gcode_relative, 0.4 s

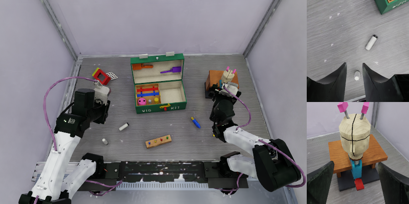R 347 -307 207, 92 -38 7, -38 -92 1, 71. L 212 257 214, 66 -17 -74, -33 -94 -8, 24. Camera -159 17 955, 50 2 -87, 0 -100 -2

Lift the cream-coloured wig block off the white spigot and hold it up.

T1 G91 G1 X0.2 Y-0.7 Z0.0 A-0.1 B-0.2 C-0.2 S72.0
T2 G91 G1 X-8.8 Y5.0 Z-1.7 A-1.9 B-1.9 C3.5 S23.5
